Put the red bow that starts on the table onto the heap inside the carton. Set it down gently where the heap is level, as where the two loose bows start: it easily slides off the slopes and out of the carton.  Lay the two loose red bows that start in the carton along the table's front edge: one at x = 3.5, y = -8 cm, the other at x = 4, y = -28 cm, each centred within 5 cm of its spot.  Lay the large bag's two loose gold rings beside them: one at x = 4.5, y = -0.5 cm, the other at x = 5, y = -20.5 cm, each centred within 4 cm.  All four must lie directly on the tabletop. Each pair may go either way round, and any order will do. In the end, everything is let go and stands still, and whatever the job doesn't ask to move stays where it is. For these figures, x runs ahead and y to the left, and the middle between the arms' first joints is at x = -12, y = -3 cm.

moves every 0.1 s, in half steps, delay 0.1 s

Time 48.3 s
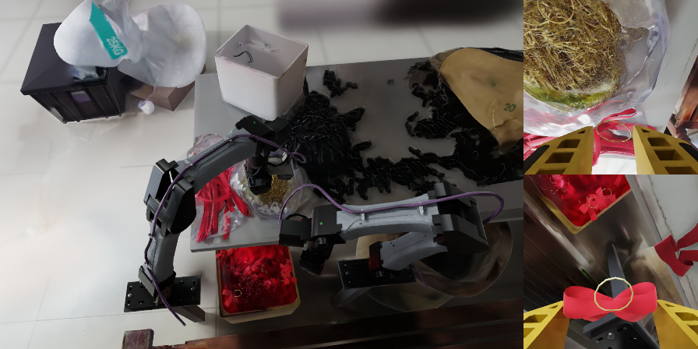C559 R539716313507600506545492589063 L496701358500600500522500402028

R529466539501536506500 L503470444506534489500
R537474542503534505500 L506468442508536488500
R543482546502534504500 L508474446508538488500
R543486546502532504500 L504482447504534489500
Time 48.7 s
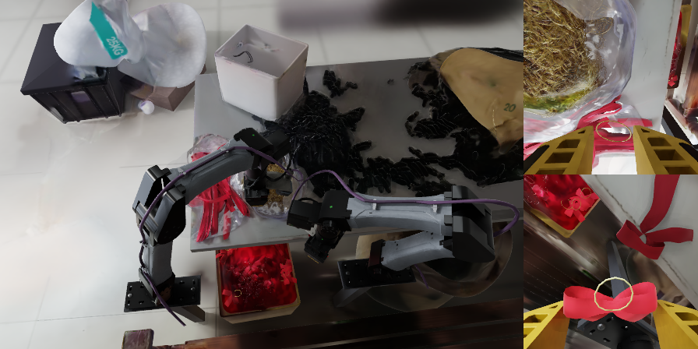C559 R545713320507600504563492577063 L495701349500600500504500400028

R549492548502532504500 L507492453504536489500
R552494551503530501500 L508502459506538489500
R545494545503526503500 L508502465504534489500
R546496547503528503500 L511518471504540489500
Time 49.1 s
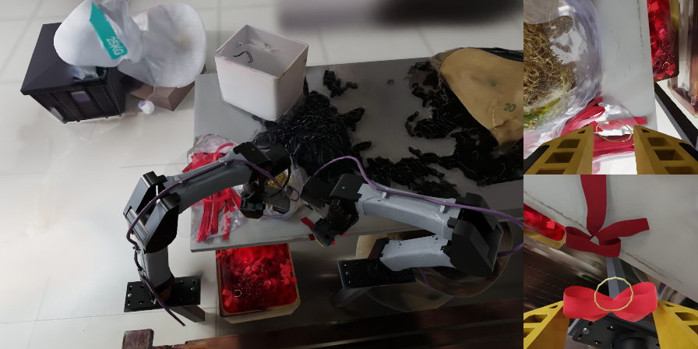C559 R552713329507600502579493561063 L493705341498600499486499401028

R548500551503532503500 L515532480506544489500
R554514559503538503500 L513544481504548489500
R549526559506534504500 L517542485506546489500
R534530550506524504500 L522526496507538486500
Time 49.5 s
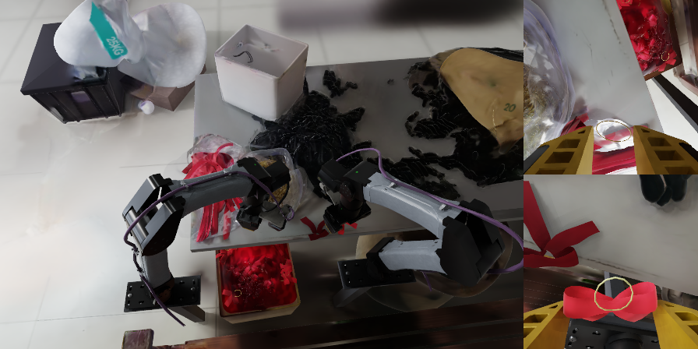C559 R563715337509600499592493539063 L492716336497600498464497407028

R521532545509520505500 L522524499506532489500
R511532543511520506500 L520522500504530489500
R502522534511514506500 L516514497503522492500
R497522532511508506500 L514520496502514495500
